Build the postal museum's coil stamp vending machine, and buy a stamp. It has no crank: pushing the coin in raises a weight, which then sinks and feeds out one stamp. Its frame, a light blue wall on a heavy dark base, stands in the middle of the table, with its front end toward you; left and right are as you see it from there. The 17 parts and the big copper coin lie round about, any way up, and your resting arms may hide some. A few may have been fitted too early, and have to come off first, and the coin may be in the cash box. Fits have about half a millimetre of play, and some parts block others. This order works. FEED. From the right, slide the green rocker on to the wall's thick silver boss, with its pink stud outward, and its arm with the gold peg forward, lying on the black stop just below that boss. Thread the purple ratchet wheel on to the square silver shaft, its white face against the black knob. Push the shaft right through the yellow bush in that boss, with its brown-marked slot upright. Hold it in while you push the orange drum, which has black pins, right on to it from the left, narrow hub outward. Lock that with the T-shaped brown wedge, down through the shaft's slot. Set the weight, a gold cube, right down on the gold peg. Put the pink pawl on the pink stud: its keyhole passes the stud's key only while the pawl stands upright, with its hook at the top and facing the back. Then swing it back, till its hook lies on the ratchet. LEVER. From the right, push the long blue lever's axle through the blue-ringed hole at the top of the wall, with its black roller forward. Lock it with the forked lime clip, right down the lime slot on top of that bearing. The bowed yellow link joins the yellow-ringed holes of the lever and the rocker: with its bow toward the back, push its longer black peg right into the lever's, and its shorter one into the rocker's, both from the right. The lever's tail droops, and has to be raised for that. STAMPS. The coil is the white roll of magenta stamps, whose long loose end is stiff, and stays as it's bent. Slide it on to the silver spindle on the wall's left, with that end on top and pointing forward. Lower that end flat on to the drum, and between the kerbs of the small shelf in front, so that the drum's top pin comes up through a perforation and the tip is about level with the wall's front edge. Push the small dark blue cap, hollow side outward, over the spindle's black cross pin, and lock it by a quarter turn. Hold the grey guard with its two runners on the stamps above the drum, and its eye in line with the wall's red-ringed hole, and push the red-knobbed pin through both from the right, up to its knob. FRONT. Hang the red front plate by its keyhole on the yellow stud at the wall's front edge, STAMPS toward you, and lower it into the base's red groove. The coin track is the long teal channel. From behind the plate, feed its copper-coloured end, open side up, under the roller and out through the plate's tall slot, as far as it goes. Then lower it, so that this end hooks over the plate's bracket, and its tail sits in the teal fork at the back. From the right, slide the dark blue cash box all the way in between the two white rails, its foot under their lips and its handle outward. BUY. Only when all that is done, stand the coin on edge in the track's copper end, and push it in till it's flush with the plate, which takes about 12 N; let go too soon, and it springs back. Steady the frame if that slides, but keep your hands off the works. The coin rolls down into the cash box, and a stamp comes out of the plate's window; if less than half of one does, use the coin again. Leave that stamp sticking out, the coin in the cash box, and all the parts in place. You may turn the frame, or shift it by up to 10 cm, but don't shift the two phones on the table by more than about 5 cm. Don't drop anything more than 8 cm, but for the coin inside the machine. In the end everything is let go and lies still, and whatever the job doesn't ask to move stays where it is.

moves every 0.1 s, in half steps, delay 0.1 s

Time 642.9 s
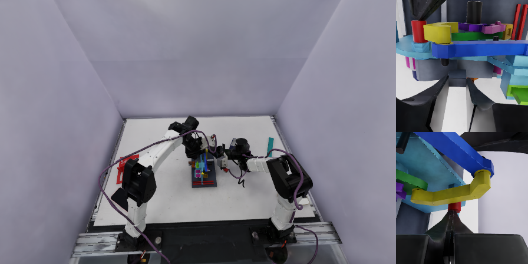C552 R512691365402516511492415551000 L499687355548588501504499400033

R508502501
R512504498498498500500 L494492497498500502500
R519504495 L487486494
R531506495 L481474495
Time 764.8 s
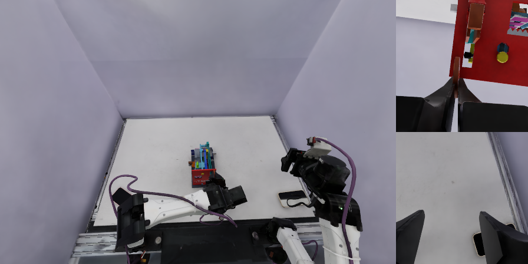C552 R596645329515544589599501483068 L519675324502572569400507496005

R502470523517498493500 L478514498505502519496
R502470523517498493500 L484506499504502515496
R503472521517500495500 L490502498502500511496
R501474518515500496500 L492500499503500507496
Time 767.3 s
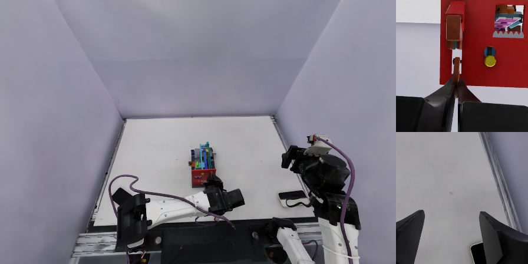C552 R596641332516537592599499484068 L516678324497571571400498497005

L506508503
L506506503
L506506503
L506506503
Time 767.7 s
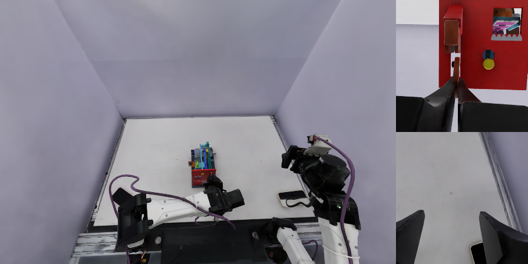C552 R596641332516537592599499484068 L516679324496571571400497497005

L506504503
L506502501
L504500501
hold
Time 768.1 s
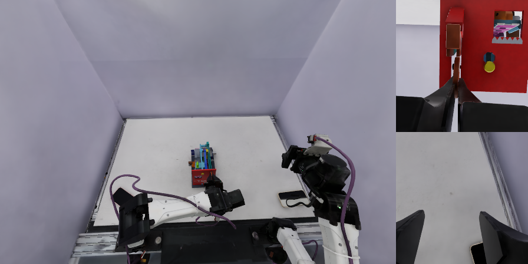C552 R596641332516537592599499484068 L516679324496571571400498496005

hold
hold
hold
hold
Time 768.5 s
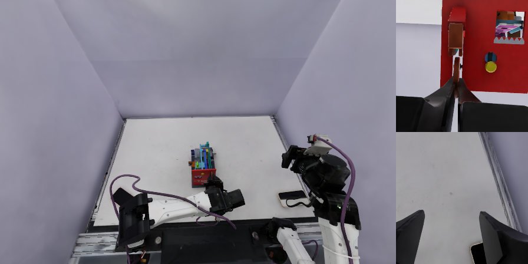C552 R596641332516537592599499484068 L516679324497571571400499496005

L500500500
L502502502498500498496
hold
hold
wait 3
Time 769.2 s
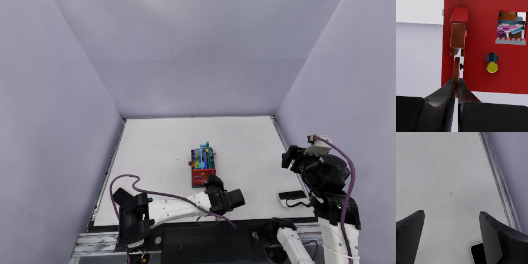C552 R596641332516537592599499484068 L517679324497571571400500496005

hold
hold
hold
L498502500
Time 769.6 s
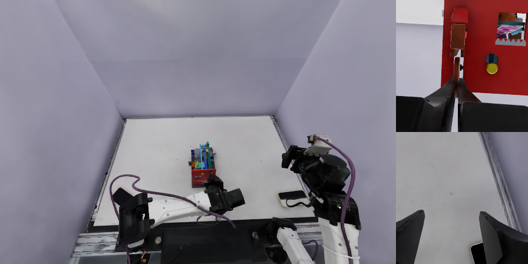C552 R596641332516537592599499484068 L517680324497571570400500496005

L498504500
L500506500
L500504500500500502496
L502504500
L502506502
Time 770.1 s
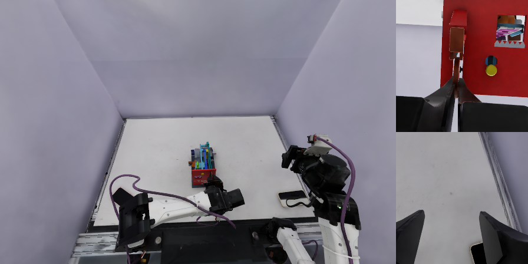C552 R596641332516537592599499484068 L516680324497571570400500496005

L502506502
L502506502
L502506500
L502506500
L500504500
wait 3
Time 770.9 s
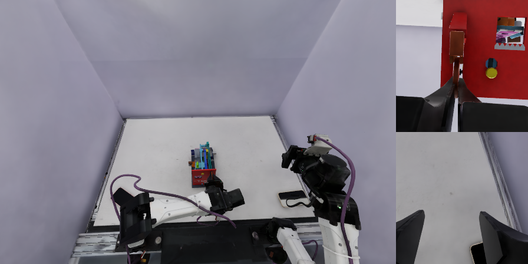C552 R596641332516537592599499484068 L517681325497571570400500496005

L500504500
L500508502500500502496
L499512504
L499514504499500506496
L499514504
L502512502
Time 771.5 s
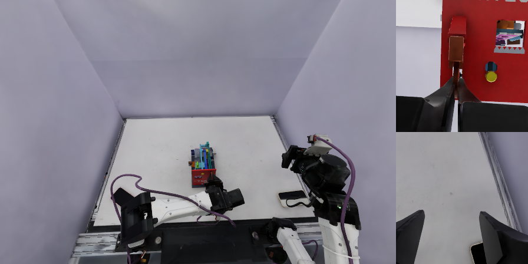C552 R596641332516537592599499484068 L516683325496572570400499495005

L502508502
L500506502
L500504502
L500504500
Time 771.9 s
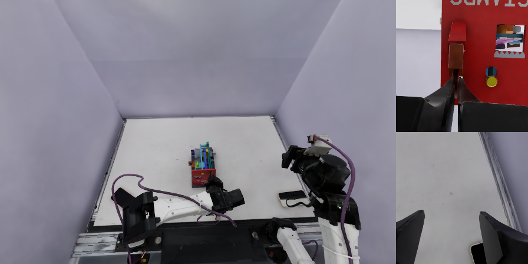C552 R596641332516537592599499484068 L517684325495572570400498495005

hold
hold
hold
hold
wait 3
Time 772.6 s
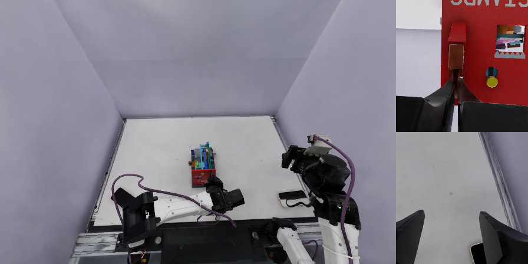C552 R596641332516537592599499484068 L517684325495571570400498495005

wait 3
L500502500
L500500500
L500500500500500500524
L500500500500500500524
L500500500500500500521
L502496500
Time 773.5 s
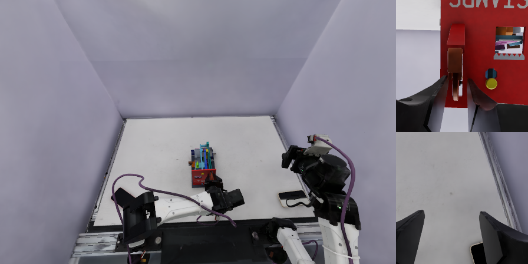C552 R596641332516537592599499484068 L516685325494571570400497496027

L502492500
L502492500
L502492500
L502492500
L502492500
L499486492500500500500
L499482484
L498470473
L499460467
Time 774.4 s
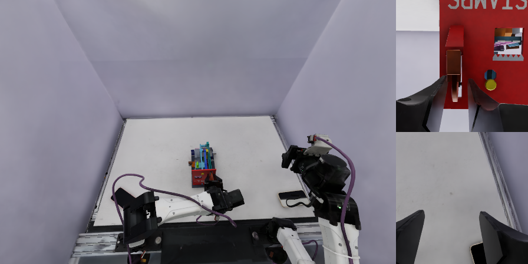C552 R596641332516537592599499484068 L516685325494572570400495496028

L507446459
L509438455501498492500
L503448468501498492500
L495462481503496494500
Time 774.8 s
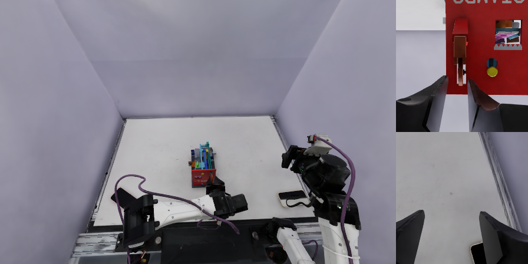C552 R596641332516537592599499484068 L518681320495572569400496497028

L489474490503496496500
L491474492503496496500
L495474493503496494500
L497474493503498494500
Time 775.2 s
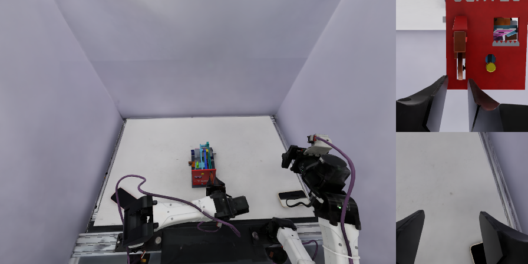C552 R596641332516537592599499484068 L518680319494572569400495496028

L499474496503498494500
L501478496503500494500
L500484500
L500494500
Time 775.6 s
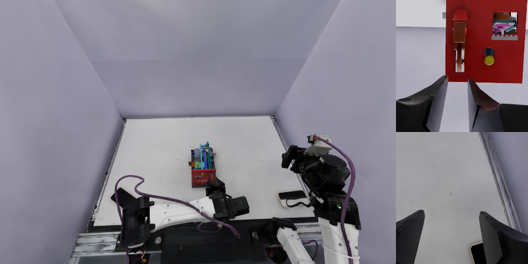C552 R596641332516537592599499484068 L517677318495572569400498496028

hold
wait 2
L502484490500498500500
L503466478496498497500
L519432481492496487495
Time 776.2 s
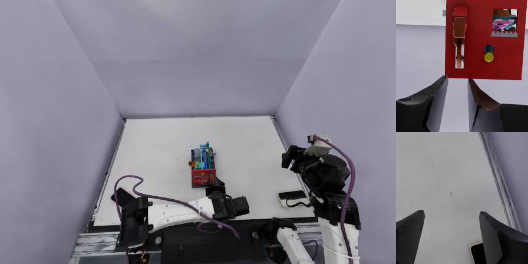C552 R596641332516537592599499484068 L517675317496572569400499495028

L528410488490494476495
L535386497485494465490
L536380500482494459493
L530386501480496458489
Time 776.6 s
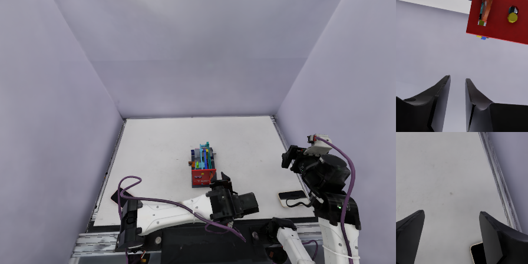C552 R596641332516537592599499484068 L523655316508571570402517494020

L524396502480498458494
L511430510477494464492
L504450515475492468500
L492478527469486469490
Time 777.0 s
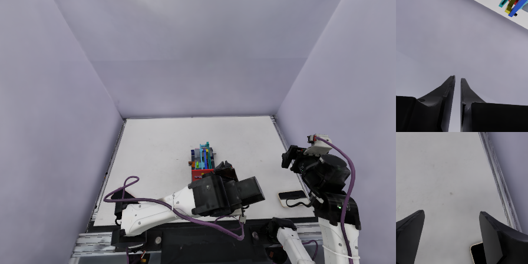C552 R596641332516537592599499484068 L526631316526569567410543491008

L486496538463480468494
L470524558455468466500
L464542575447458463500
L449570591443448465500
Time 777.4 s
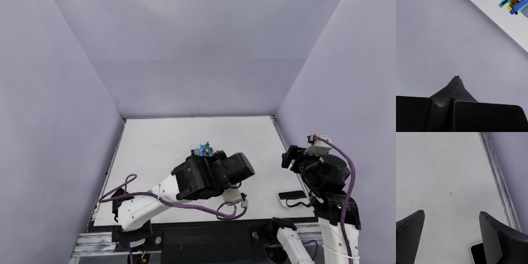C552 R596641332516537592599499484068 L519624323531572562422557474000

L441588602439440464500
L432606598437436466500
L430614594437434466500
L428620582437432464500
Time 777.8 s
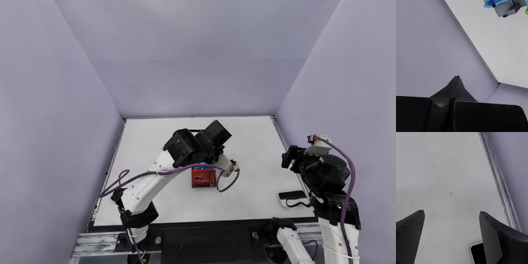C552 R596641332516537592599499484068 L504632341523581555447557438000

L425626573437430466500
L421634562435428465500
L418636556435428465500
L416636543435426463500
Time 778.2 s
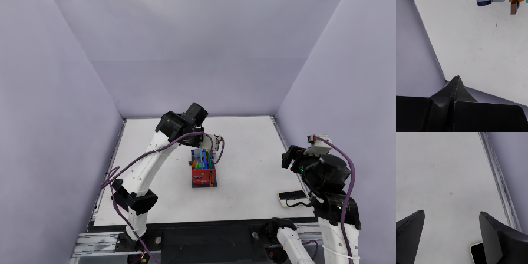C552 R596641332516537592599499484068 L487645353515590542484544411000

L419628536437424462500
L425622526442422458500
L432616521444422457500
L439612516447420453500
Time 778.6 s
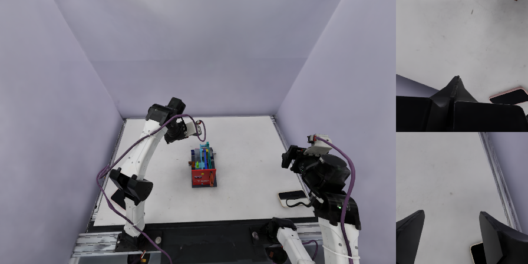C552 R596641332516537592599499484068 L468660359514596524527520406000

L448606520451418452500
L458602520454418448500
L467600519456416448500
L484598522460416445500
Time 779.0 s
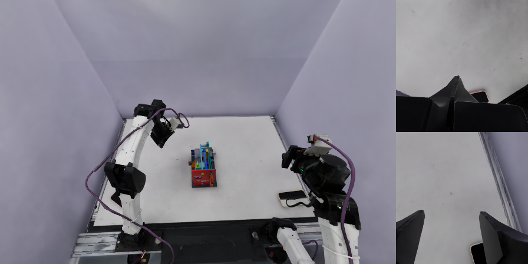C552 R596641332516537592599499484068 L454672361521597511565494425000

L496596526462414445500
L525594534466416444500
L550592544470418445500
L599592542474432447500
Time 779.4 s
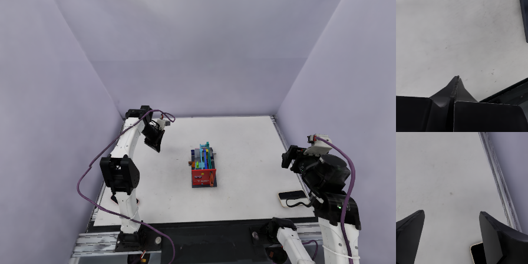C552 R596641332516537592599499484068 L449684362534594506587471461000

L636590538478444450500
L666586525481458452500
L688582512481468452500
L672576499483476457500
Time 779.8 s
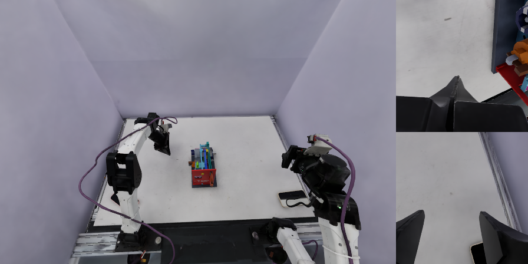C552 R596641332516537592599499484068 L464696363545589507589456490000

L647570495484482463500
L606568495486488471500
L578570494487492478500
L551556496491496480500
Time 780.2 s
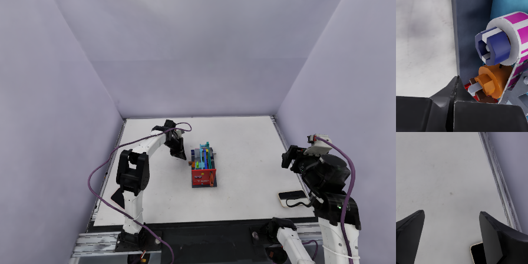C552 R596641332516537592599499484068 L484705361552585505585448499000

L533540495493498483500
L523526498495500483500
L519520497495502483500
L517520495494504485500
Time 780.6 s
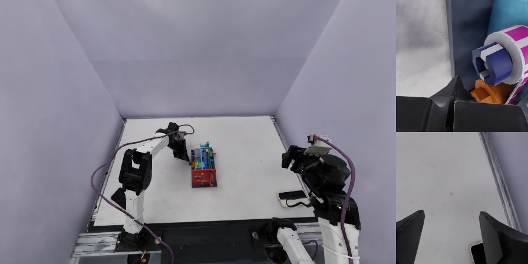C552 R596641332516537592599499484068 L487708361553585506585447502000

L517520493494504485500
L516518490494504487500
L511512492494502489500
L509502497497502491500
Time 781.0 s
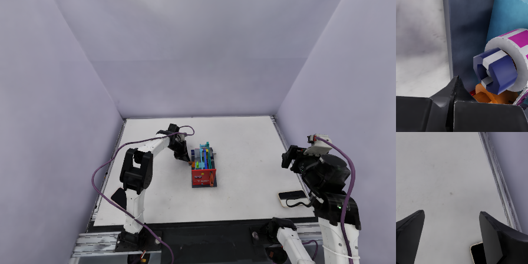C552 R596641332516537592599499484068 L488711361556583503583444503000

L504496501
L500494500
L498498500
hold
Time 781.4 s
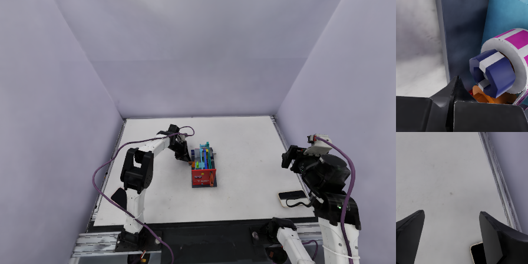C552 R596641332516537592599499484068 L489711360559581502580441502000

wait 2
R491504494491502507500
R482508489480504511500
R463532492467508519487
R450564494456514523487
R431602491445522517477
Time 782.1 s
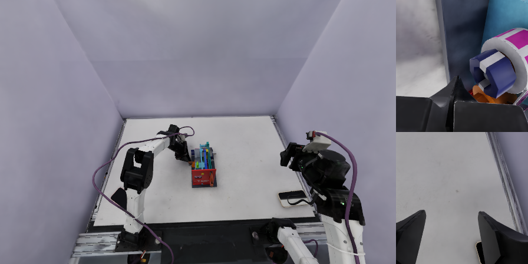C552 R592640333512542590599503486061 L489711360559580502580441502000

R423618486440528511486
R413612474449532492477
R417600464461536478486
R414578454486530461477
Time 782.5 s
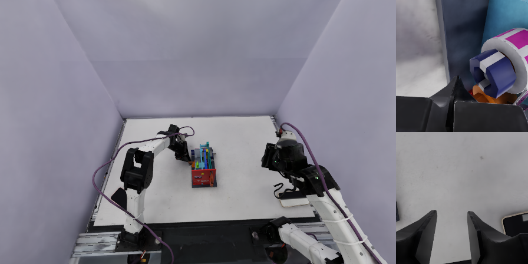C552 R573657334509568573599502485035 L489711360559580502580441502000

R415556450508524449486
R407528447537510449481
R399512447557496450490
R396494443574482465494
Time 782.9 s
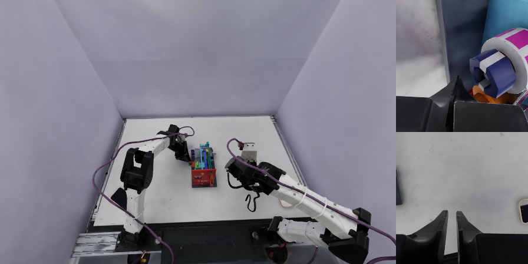C552 R549670325520567571598482490009 L489711360559580502580441502000

R392482440582472479500
R398480439579468499500
R404484440573466510500
R425498460557478523500
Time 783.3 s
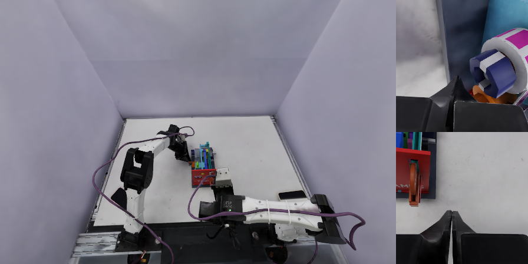C552 R526673311507542590597477503004 L489711360559581502581441502000

R439512476543486533500
R460524510531500535500
R475528530523506536500
R499524546519510521500
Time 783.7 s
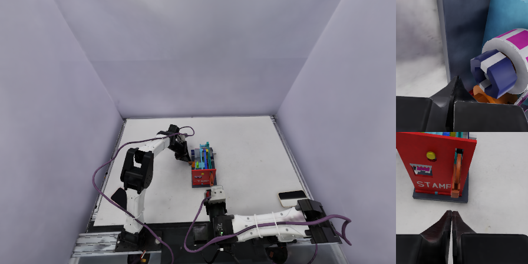C552 R515677306493529596599493509004 L489711360559581502581441502000

R520518554517510507500
R527500545517508497500
R526486528515506494500
R522478516515504492500
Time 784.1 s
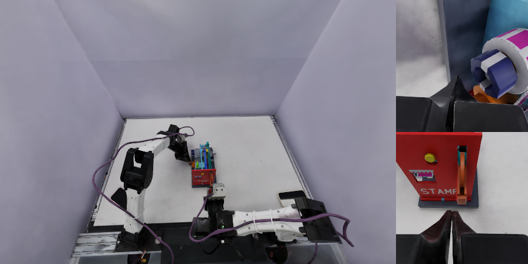C552 R514683311493527596600503506004 L489711360559581502581441503000

R526482512514504488500
R528484513514504486500
R530484513514504486500
R529488511512504488500
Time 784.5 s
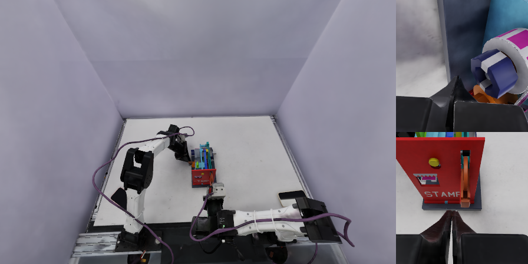C552 R513682311493525597600504506004 L489711360559581502581441503000

R525490508509504491500
R515494506505502493500
R512500504503502494500
R506502501
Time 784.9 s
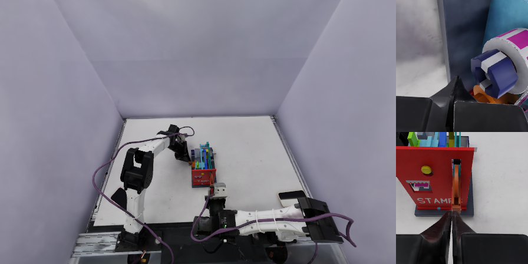C552 R516680313495520598600500505004 L489711360559581502581441503000

hold
hold
R496502497
R494502499
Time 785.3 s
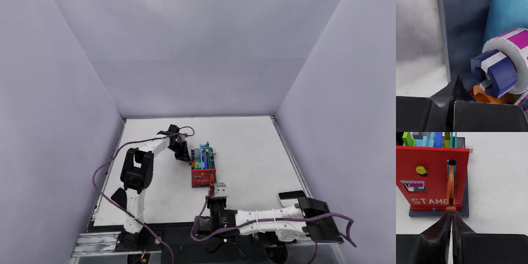C552 R517680313496520598600497504004 L489711360559581502581441503000

R494502499
R494502499
R494502499
R494502499
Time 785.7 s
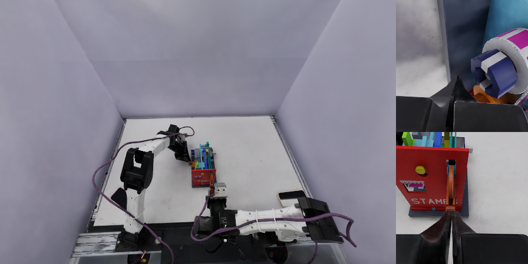C552 R517680313496520598600497504004 L489711360559581502581441503000

R494502499
R494502499
R496502499
R496502499
